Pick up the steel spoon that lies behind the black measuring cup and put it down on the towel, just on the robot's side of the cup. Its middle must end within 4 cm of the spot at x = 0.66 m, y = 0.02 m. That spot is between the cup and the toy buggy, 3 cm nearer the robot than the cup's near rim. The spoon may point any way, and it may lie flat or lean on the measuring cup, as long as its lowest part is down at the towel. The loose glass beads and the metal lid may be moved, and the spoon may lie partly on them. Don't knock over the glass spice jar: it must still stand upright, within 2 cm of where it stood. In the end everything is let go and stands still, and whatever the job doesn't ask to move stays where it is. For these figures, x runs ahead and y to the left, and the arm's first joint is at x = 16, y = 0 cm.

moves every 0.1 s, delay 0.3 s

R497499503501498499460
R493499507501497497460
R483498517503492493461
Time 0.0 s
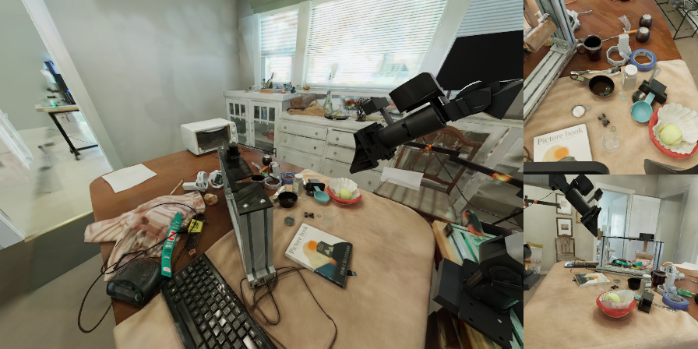C531 R571561361449566555574500567074

R475502526504487489483
R464511536506481483500
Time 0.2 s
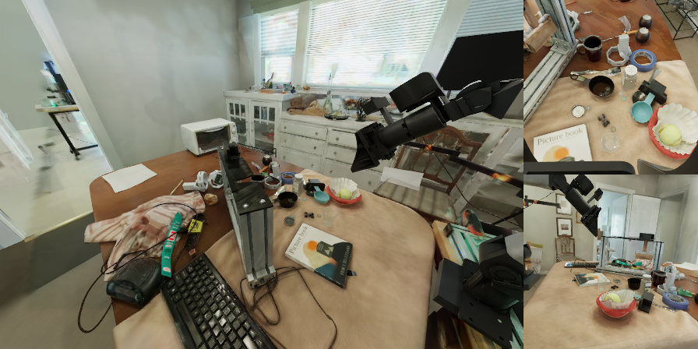C531 R571560361449566555574500568048

R456516541508476479500
R447524545509471477500
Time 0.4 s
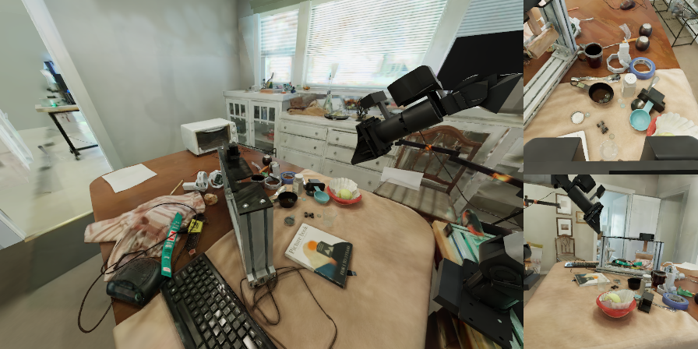C531 R568557365448565556572497570018

R444530546510469477500
R443538544511467477500
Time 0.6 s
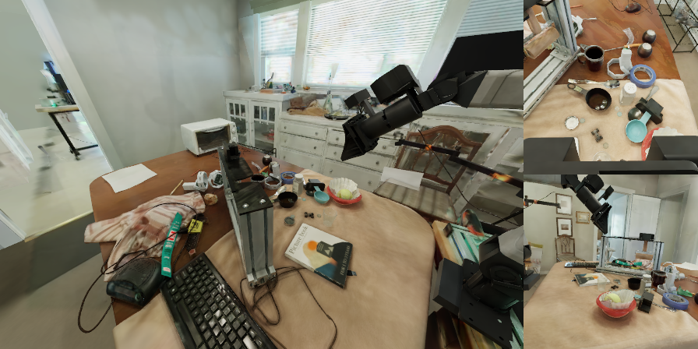C531 R562557372449566554565489575021

R443544541511467478500
R444552536511466478500
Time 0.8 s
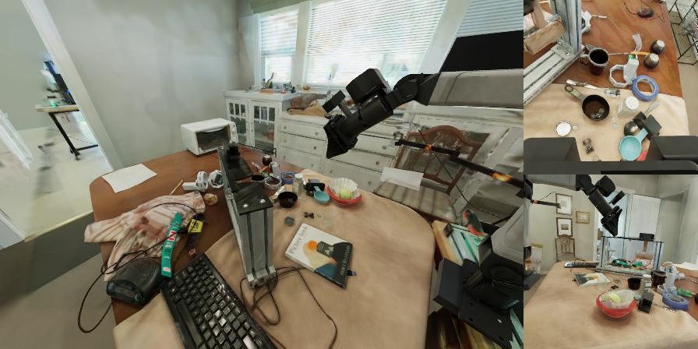C531 R553559380449569551553479582020

R445558534510467479500
R448565528510467479500
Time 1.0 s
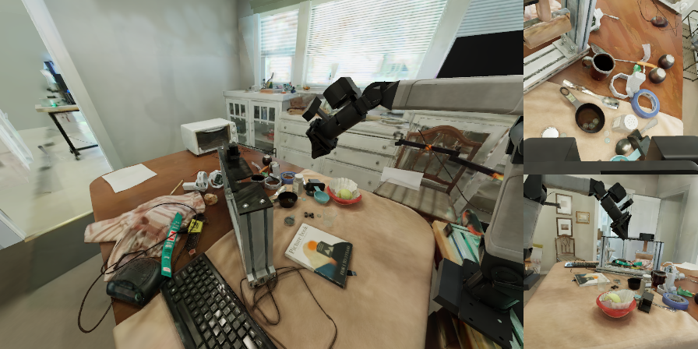C531 R543564388449571548538469587020

R449570525510467480500
R455572518509468482500
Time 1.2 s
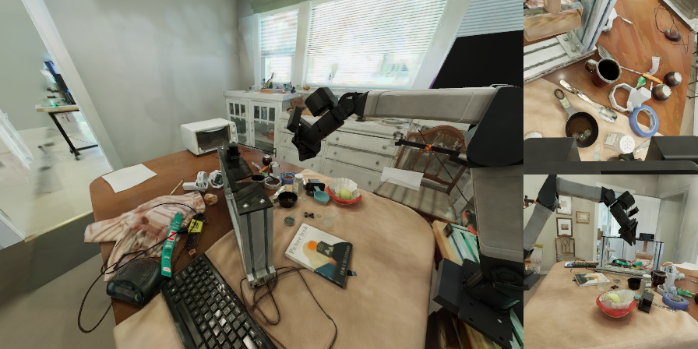C531 R534571395449574544520460589020

R459572513508470483500
R467566507507473485500
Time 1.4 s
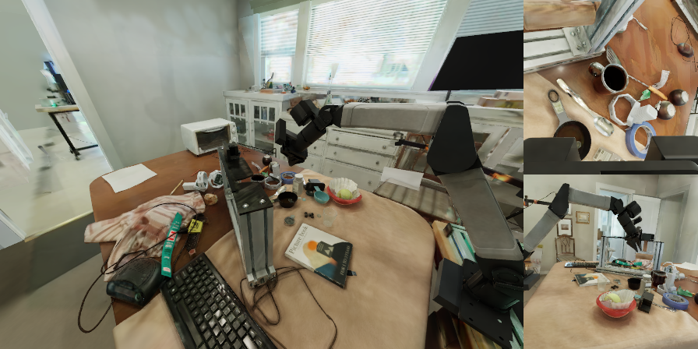C531 R525579401449576541503454589020

R472560504506476487500
R478553500504480489500
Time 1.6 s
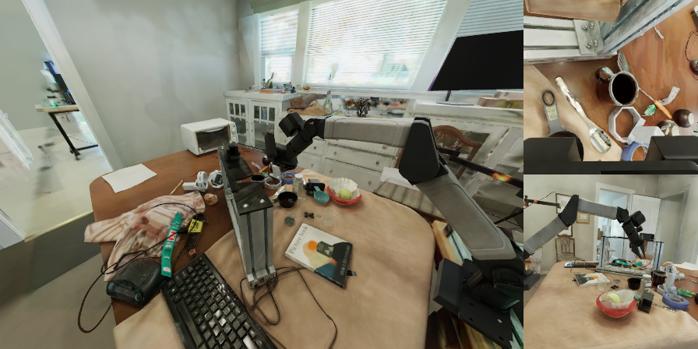C531 R518589404450578537486450585020

R482549498503482491500
R486545496502485492500
